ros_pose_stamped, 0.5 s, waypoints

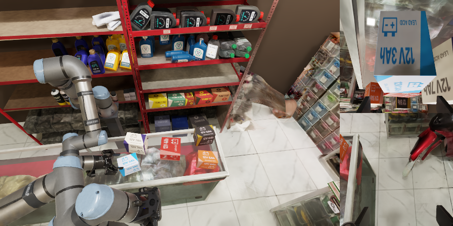R 367 -459 412, 46 -2 -89, -2 -100 1, 88. L 163 -122 140, 79 20 -58, -25 97 0, 88. Camera 395 -570 1141, 7 61 -79, 99 -12 0
right_pose: {position: {x: 0.3675, y: -0.4593, z: 0.4122}, orientation: {x: 0.971, y: -0.009, z: 0.239, w: 0.008}}
right_gripper: {position: 0.0876}
left_pose: {position: {x: 0.1628, y: -0.1219, z: 0.1399}, orientation: {x: -0.111, y: 0.881, z: 0.056, w: 0.457}}
left_gripper: {position: 0.0876}

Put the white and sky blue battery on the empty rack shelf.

left_pose: {position: {x: 0.2052, y: -0.1094, z: 0.1016}, orientation: {x: -0.112, y: 0.880, z: 0.056, w: 0.457}}
